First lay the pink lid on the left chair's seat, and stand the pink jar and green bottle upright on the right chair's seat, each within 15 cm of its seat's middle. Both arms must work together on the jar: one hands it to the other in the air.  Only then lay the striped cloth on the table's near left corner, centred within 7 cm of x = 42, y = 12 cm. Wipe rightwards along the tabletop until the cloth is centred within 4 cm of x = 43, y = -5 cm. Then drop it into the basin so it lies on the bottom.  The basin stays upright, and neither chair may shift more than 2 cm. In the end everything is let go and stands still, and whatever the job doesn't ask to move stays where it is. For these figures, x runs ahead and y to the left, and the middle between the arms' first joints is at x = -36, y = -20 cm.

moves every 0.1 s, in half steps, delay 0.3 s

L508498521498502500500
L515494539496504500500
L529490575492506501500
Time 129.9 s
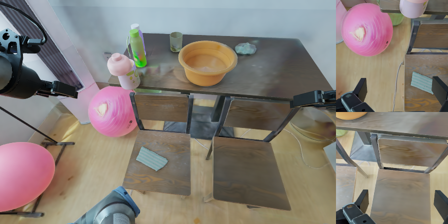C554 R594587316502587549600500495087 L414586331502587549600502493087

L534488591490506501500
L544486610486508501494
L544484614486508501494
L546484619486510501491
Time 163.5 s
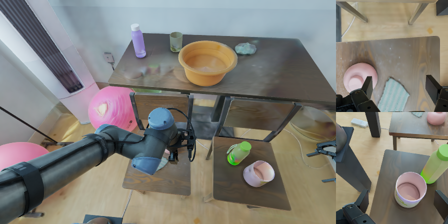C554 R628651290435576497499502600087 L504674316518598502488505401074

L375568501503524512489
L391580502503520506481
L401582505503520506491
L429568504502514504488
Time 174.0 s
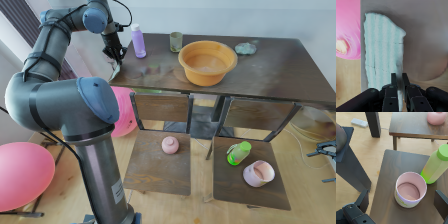C554 R628651290435576497499502600087 L426628429500600500600500493009

L538534497
L538536497
L534536497
L532534497
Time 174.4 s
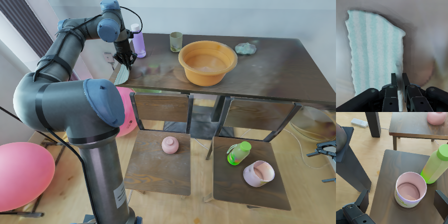C554 R628651290435576497499502600087 L437637428500600500600500493009

L518524498
L508512501
L500504500
hold
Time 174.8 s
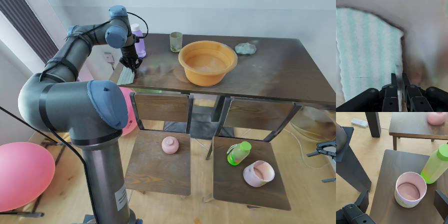C554 R628651290435576497499502600087 L444643428500600500600500493009

hold
hold
hold
hold
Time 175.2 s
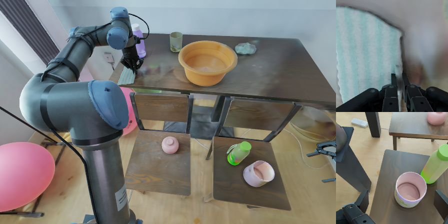C554 R628651290435576497499502600087 L445644428500600500600500492009

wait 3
L522500500
L542500500
L568500500
L576502501
L584502499
L582502499
L582502499
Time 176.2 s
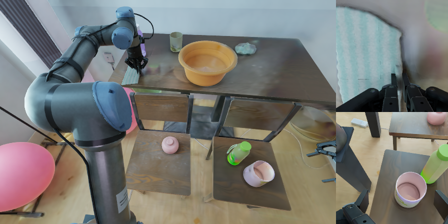C554 R628651290435576497499502600087 L453644428500600500600500493009

L582502501
L582502499
L582504499
L572504498
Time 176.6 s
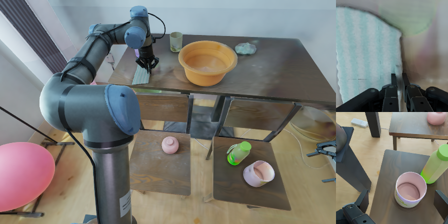C554 R628651290435576497499502600087 L468644428500600500600500493009

L562502500
L534502499
L516502499
hold
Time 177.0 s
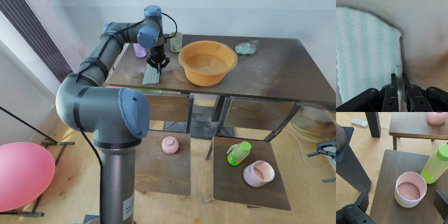C554 R628651290435576497499502600087 L482644428500600500600500493009

hold
hold
hold
hold
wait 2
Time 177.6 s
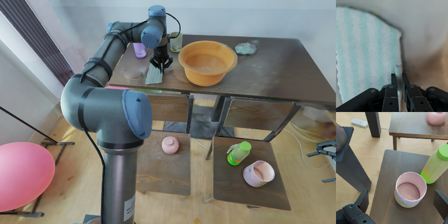C554 R628651290435576497499502600087 L485644427500600500600500493009

L502476500500500498491
L504452500502500496491
L510408501507500493491
L512380501509498489491
L518354502509498487491
L522352500509498485491
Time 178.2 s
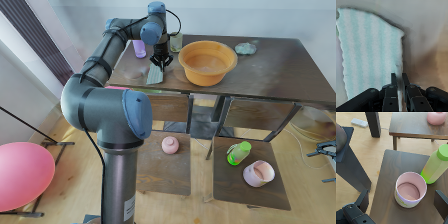C554 R628651290435576497499502600087 L486639427501600501600499493009

L534354499514498477491
L544360498517496469491
L562366498522494460491
L574366499524492456491
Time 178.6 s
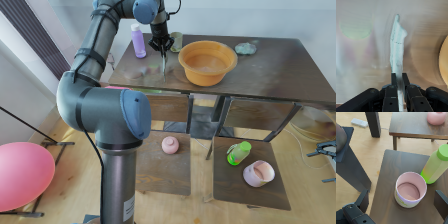C554 R628651290435576497499502600087 L490614428510599507599490493009

L601398493522494460491
L619424492517494467491
L639468490512496477491
L646490489508496483491
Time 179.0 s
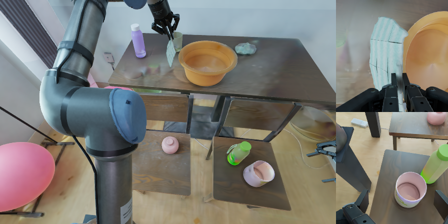C554 R628651290435576497499502600087 L500593427530594518595470494009

L644516489505496488491
L637530490505496488491
L605546493505498492491
L577560495503500494491
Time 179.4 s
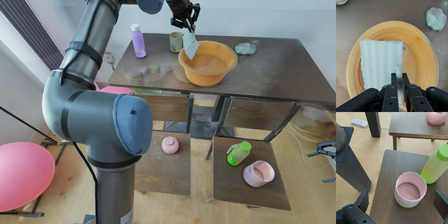C554 R628651290435576497499502600087 L523584426545585528589455494009

L542570498
L528576498
L514570497
L510556497
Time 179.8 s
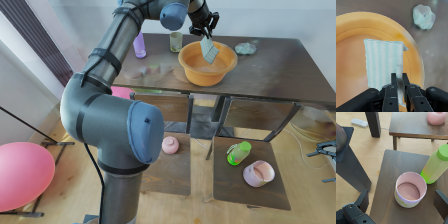C554 R628651290435576497499502600087 L545593424549582531587450494009

L504530498
L502510500
L500496500
L500496500
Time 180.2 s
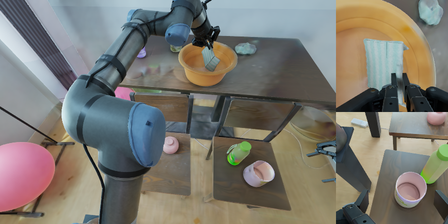C554 R628651290435576497499502600087 L548606424549582530587450494009

hold
hold
hold
hold
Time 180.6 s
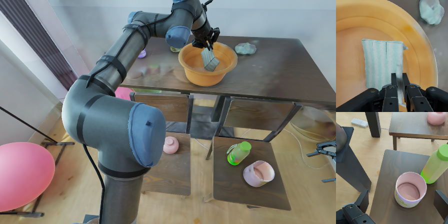C554 R628651290435576497499502600087 L548606424549582530586450494009

hold
hold
hold
hold
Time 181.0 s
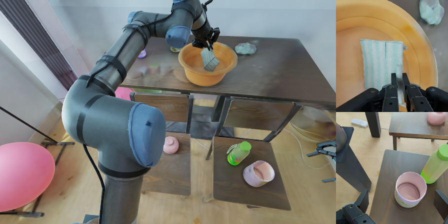C554 R628651290435576497499502600087 L548606424549582530586450494009

hold
hold
hold
hold
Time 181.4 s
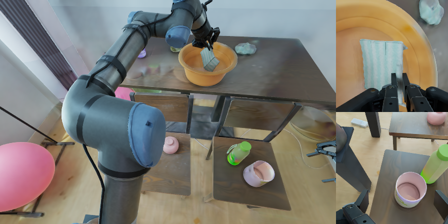C554 R628651290435576497499502600087 L548606424549582531586450494009

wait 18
L500500500500500500536
L500498500500500500536
L500498500500500500536
L500498500500500500524
L492482495500500500512
L485466491
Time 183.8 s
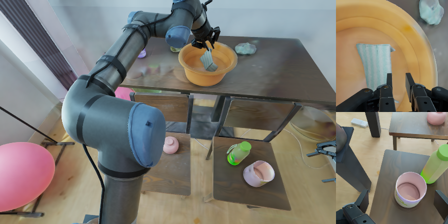C554 R628651290435576497499502600087 L548606424549582531586450494020

L468436481
L456418474
L439404462500500500506
L432406454500500500506
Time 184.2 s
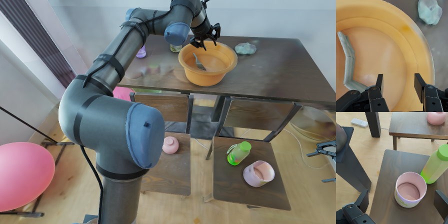C554 R628651290435576497499502600087 L547603423549582530586450494045

L419420443500500500523
L413434436500500500517
L413446436500500500530
L417452440500500500517
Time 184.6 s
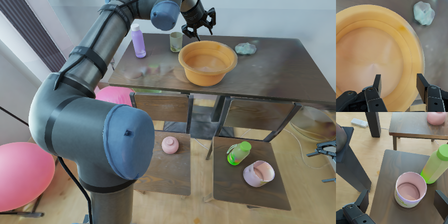C554 R628651290435576497499502600087 L536586416549581530586450494051

L438468454500500500519
L453476466500500500507
L477490484500500500505
L489496493
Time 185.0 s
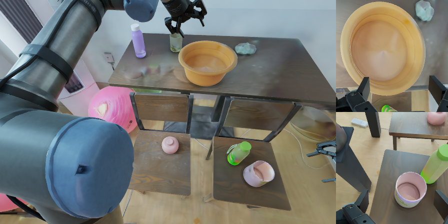C554 R628651290435576497499502600087 L521575404549581531586450494081

hold
hold
hold
hold
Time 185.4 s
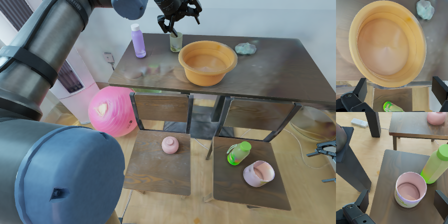C554 R628651290435576497499502600087 L517573401550581531586450494087

hold
hold
hold
hold
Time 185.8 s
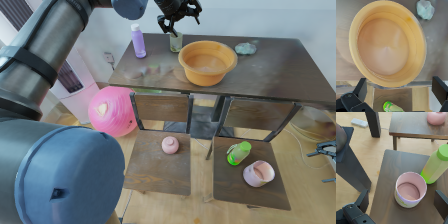C554 R628651290435576497499502600087 L517573401550581531586450494087

hold
hold
hold
hold
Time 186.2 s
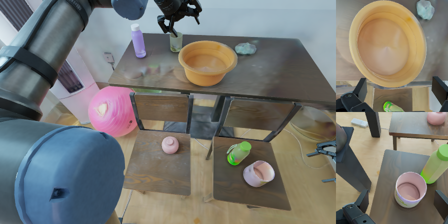C554 R628651290435576497499502600087 L517573401550581531586450494087

hold
hold
hold
hold
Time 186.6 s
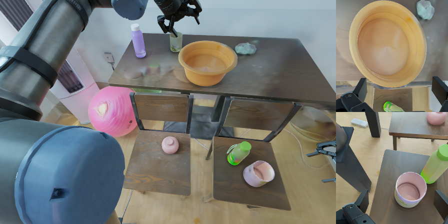C554 R628651290435576497499502600087 L517573401549581531586450494087

done
